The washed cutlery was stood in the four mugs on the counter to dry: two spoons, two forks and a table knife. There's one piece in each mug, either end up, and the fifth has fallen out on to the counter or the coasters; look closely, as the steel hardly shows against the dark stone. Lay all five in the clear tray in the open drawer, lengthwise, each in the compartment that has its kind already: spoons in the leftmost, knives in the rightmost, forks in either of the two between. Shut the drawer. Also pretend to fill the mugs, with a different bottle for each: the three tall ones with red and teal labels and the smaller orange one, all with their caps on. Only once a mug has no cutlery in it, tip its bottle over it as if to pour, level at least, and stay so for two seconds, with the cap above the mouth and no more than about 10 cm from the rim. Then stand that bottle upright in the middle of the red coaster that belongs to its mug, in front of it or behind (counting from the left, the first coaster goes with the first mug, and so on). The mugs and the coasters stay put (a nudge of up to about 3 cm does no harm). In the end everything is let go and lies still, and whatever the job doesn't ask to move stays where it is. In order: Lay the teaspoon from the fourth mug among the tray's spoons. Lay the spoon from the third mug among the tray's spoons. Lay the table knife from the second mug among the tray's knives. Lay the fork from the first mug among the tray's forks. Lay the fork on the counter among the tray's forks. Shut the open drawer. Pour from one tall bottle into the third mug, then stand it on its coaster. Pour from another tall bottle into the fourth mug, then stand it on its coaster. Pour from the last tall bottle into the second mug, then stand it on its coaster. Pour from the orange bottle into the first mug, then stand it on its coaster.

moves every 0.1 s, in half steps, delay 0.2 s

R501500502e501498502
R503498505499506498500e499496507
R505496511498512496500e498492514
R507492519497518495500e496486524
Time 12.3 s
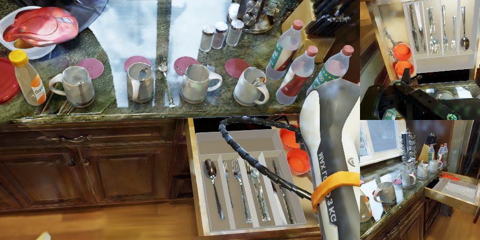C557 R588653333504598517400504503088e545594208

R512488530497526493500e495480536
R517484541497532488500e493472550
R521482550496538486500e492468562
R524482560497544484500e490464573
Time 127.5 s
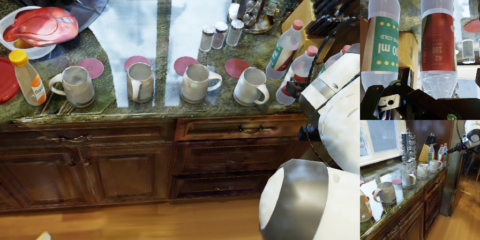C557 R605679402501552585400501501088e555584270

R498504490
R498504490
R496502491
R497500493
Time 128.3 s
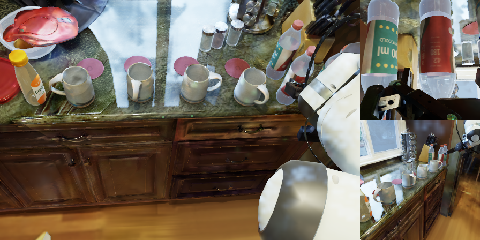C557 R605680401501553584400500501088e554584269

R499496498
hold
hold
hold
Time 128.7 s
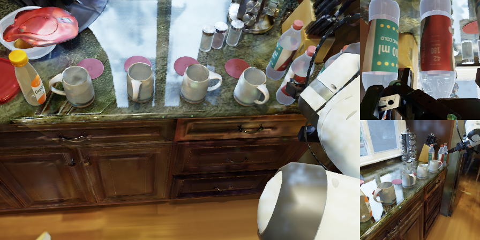C557 R605679401501553585400500502088e554584269

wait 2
R502516528
R502532552
R504538560
R509550580
R515558592
R516554590
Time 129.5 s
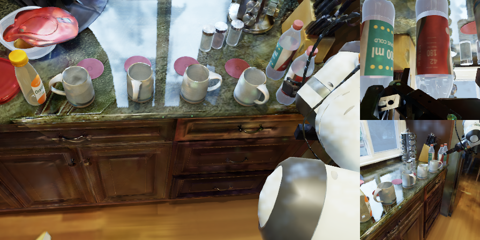C557 R603681404500553585400499501088e555585272

R516550581
R515536559
R513522542
R510510526
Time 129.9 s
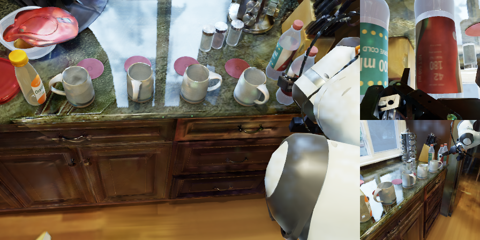C557 R604688413499553585400498500088e559588281

R507502514
R505502511502502495460
R505502511502502495460
R505504511502502495460
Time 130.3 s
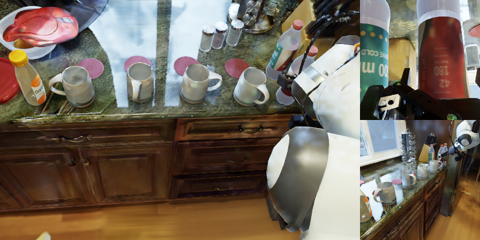C557 R605689415499553585400498501087e561589284

R505504511500502496460
R503504512500502496460
R503504512500502496460
R505504511500500496460
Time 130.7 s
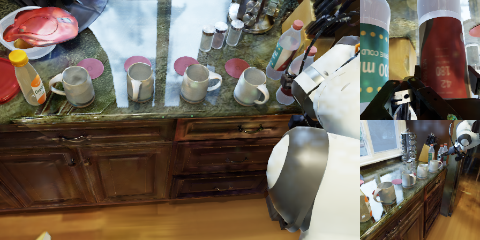C557 R605689415500553585400498501062e561589284

R505504511501500497460
R507504510
R508504507
R506504504
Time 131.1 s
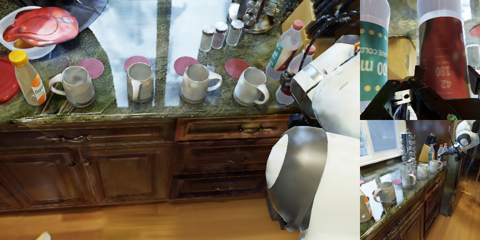C557 R604689416501553585400500501062e560589284

R504504500
R501480497
R500454496
R498420496
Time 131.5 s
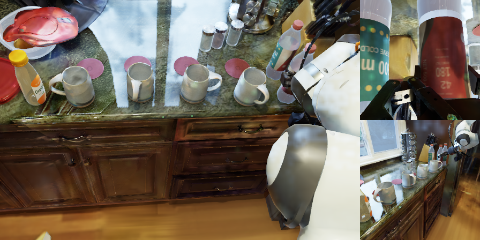C557 R605689417501552585400500501062e561590285

R494388496
R489400492
R483426488
R482460486
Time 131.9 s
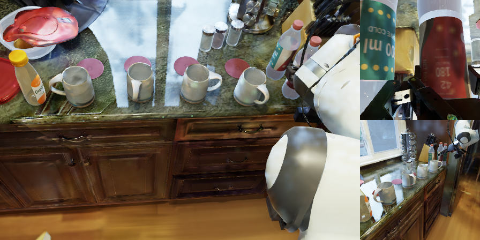C557 R607682418502553585400501501062e560589284

R482482484
R483492484
R486492484
R490488487
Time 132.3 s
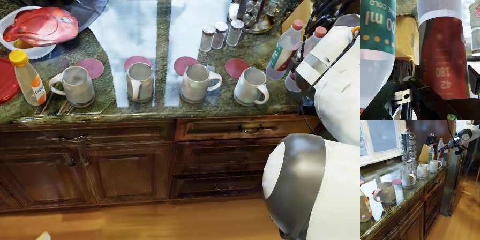C557 R607676419502552585400501501062e558587281

R495488489
R499492494
R503498496
R503502501
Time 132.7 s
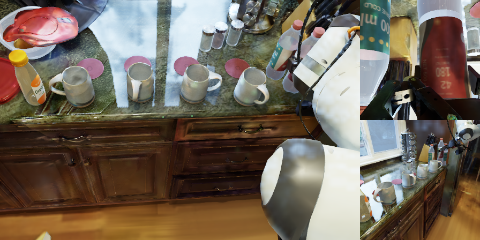C557 R605675417501553585400500501062e557587279

R502504504
R501504506
R501502506
R501502506
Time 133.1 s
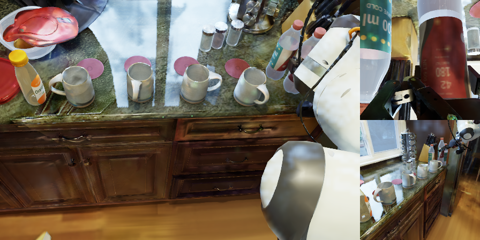C557 R605674416501553585400500502062e557586277

R503502505
R495456503500498509490
R487410500500498518490
R461382492499496531490
R437370483501494544490
R416396473501494548490
R408428464498492552490
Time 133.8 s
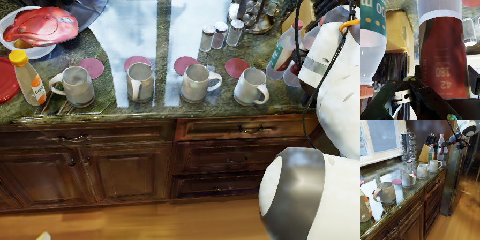C557 R603664418495554584400491500062e555585274

R426462466496494539490
R424480470495494540490
R418486472496494544490
R432490479497494535490
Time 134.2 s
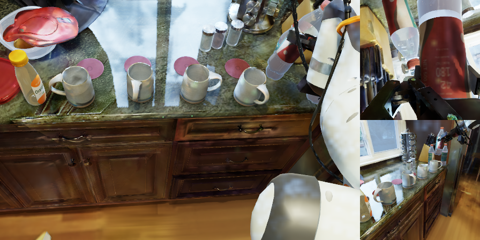C557 R591652415481551584405468497062e552583266

R424488480498494538490
R414488483498494543490
R427488486500496538490
R419490488501496539490
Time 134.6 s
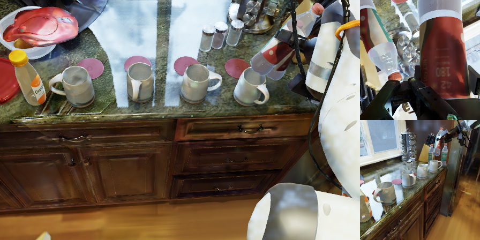C557 R581652413469549581413452496062e550582263

R411490489502496546490
R427490490503496539490
R422494490502496541490
R416494491499496545490
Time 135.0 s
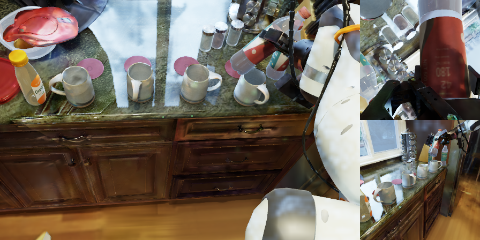C557 R571653412459545580422438495062e550582262

R430492491500498538490
R424498494501496539490
R418500495501496544490
R432498497501498539490
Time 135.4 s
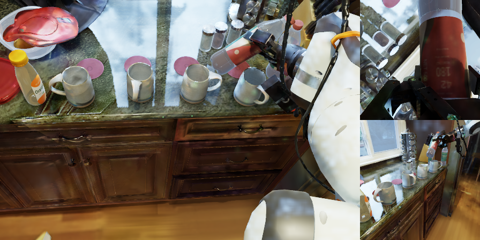C557 R558655411448536577436423494062e549582262

R427504499500498542490
R421508502499496545490
R434506505501498539490
R428510507499498540490
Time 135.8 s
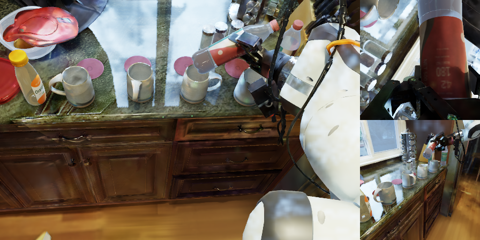C557 R549656409442528576450414493062e549582262

R424512507501498544490
R433508507501498539490
R428514507499498540490
R425514509500498542490
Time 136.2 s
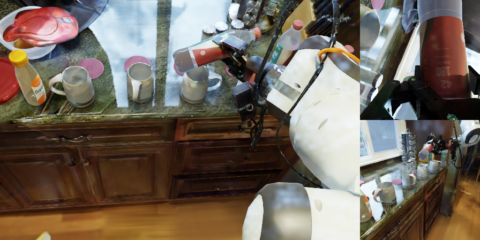C557 R536659409435516574469405494062e550583266

R429512509501498539490
R425516509501498539490
R426518511501498539490
R428520512501498539490
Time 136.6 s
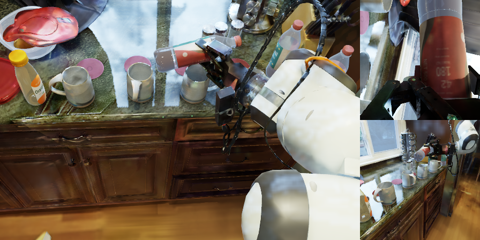C557 R524663409430505572487401495062e550584271

R452514511502500528490
R461512512502502523490
R468506513503504521490
R468504513505504520490
